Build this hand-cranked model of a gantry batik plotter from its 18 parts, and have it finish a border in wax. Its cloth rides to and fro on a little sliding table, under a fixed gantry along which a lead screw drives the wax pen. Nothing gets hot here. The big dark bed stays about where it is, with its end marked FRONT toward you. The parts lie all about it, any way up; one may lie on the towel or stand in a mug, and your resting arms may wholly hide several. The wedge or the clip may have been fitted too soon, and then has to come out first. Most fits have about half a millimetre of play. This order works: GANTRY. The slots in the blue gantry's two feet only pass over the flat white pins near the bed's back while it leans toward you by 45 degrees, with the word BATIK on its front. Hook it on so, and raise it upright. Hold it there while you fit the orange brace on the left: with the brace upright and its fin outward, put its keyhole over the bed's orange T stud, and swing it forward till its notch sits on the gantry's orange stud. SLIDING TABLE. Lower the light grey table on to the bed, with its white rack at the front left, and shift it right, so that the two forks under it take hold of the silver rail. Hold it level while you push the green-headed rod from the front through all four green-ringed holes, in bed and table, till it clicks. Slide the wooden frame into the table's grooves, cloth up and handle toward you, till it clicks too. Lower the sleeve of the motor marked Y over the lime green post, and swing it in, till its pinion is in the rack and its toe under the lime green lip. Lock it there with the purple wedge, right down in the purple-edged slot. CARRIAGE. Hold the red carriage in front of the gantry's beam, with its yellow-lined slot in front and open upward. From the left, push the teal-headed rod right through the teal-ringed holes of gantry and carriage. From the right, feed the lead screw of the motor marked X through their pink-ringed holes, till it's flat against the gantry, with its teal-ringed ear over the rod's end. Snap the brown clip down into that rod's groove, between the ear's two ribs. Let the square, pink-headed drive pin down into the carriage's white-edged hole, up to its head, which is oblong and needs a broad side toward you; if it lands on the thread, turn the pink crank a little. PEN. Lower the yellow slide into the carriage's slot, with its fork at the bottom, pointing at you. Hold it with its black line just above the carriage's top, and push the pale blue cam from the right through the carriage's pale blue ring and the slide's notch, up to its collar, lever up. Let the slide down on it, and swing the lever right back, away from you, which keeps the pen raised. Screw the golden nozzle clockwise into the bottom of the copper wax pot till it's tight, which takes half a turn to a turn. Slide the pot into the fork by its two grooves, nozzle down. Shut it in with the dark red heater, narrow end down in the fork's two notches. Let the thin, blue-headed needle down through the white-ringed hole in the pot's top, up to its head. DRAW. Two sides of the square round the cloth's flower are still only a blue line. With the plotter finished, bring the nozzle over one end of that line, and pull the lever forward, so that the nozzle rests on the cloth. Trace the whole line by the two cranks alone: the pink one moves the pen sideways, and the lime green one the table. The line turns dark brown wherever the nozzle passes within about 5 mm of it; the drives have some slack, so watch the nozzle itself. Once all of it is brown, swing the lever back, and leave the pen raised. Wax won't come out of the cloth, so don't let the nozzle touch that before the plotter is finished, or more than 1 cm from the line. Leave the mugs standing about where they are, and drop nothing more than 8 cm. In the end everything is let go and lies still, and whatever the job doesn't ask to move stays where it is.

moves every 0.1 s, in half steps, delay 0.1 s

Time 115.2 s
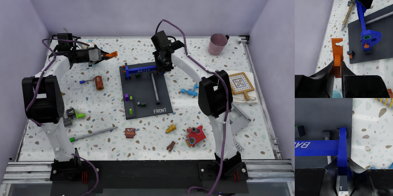C561 R516718408491590542598502517012 L457696413591525532515552416012

R498490514511500500490 L503506499
R498490514511500500490 L502504501
R498492514509500500490 L502504501
R498492514509500500490
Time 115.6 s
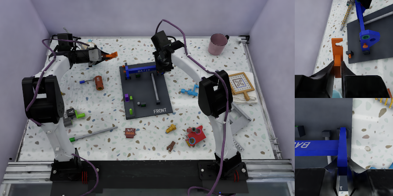C561 R516718408491590542598502517012 L457697413591526531515551415012

R498492514509500500490
R498492514509500500490
R498492514509500500490 L502496501
R498492514509500500490 L502496501
